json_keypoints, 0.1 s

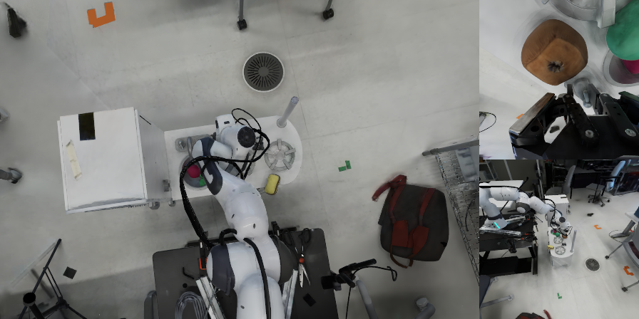R 732 95 59, 16 40 -90, -81 58 11, 28. Camera 496 -5 1439, 10 0 -99, -10 -99 -1
{"arm": {"points": [712.6, 47.5, 166.8, 751.6, 81.5, 55.9, 712.9, 109.2, 61.2]}}

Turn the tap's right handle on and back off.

{"arm": {"points": [713.7, 46.6, 166.7, 754.2, 81.7, 56.7, 714.9, 109.4, 61.7]}}
